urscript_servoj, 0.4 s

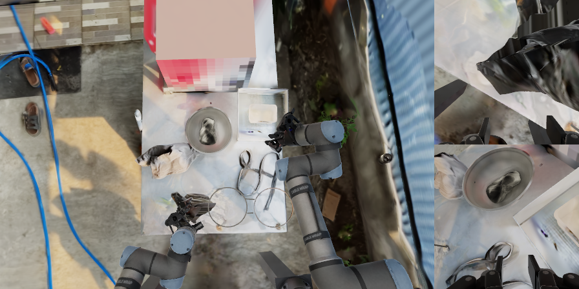R joints -86 -114 -89 -57 122 -40, 671 -299 211, 12 54 -83, 74 -61 -28, 32. L joints -111 -89 -127 -54 90 -49, 332 77 99, 0 0 -100, 45 -89 0, 66. Camera 465 -54 1468, 16 -2 -99, -11 -99 0
servoj([-1.5056, -1.9816, -1.5542, -0.9889, 2.1306, -0.7016]) # right
rq_move(161) # right
servoj([-1.9440, -1.5618, -2.2221, -0.9350, 1.5703, -0.8505]) # left
rq_move(63) # left

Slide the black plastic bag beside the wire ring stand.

servoj([-1.7344, -1.2797, -2.1320, -1.3031, 1.5717, -0.6412]) # left
